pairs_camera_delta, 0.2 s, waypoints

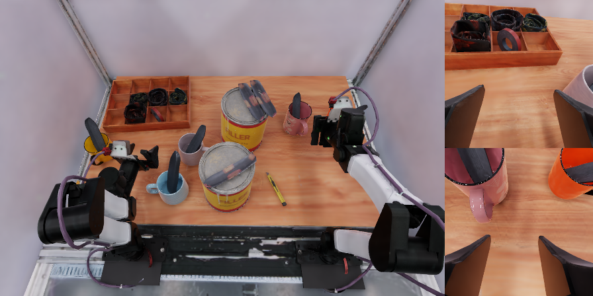R 349 -51 868, 3 -43 90, 100 -4 -5, 58. L -274 -4 871, 15 -86 49, 98 6 -20, 86. Camera 854, -2 -51 -86

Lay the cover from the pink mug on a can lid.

R: position x=-21 y=-38 z=+3 rotation rx=-3.7 ry=-3.7 rz=-6.2 grip=+1 | L: position x=+0 y=+0 z=+0
